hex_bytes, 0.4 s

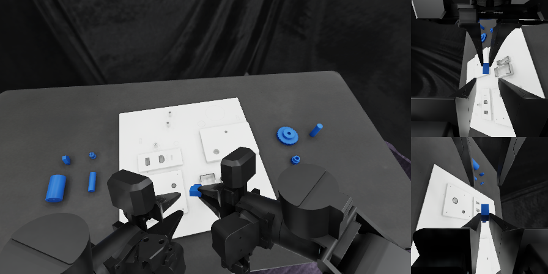R 13 375 114, -77 47 44, -11 -77 63, 9. L -36 358 88, 56 47 68, 11 77 -63, 32. Camera 537, 3 85 53, 100 -4 0

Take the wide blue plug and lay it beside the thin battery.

8018057FF800800800F8A8127F88487EA80C7FFA1C
